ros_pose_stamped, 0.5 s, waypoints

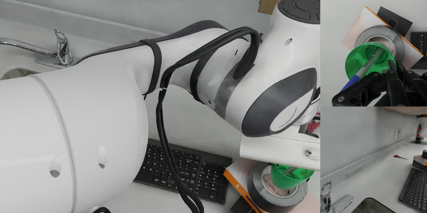R 415 -383 248, 0 -16 -99, 1 99 -16, 4. Camera 76 -250 808, 57 17 -80, 28 -96 0
pose: {position: {x: 0.4152, y: -0.3830, z: 0.2483}, orientation: {x: -0.005, y: -0.997, z: 0.082, w: 0.002}}
gripper: {position: 0.0036}

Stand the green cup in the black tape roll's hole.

pose: {position: {x: 0.4193, y: -0.3835, z: 0.2019}, orientation: {x: -0.004, y: -0.997, z: 0.083, w: 0.001}}
gripper: {position: 0.0002}
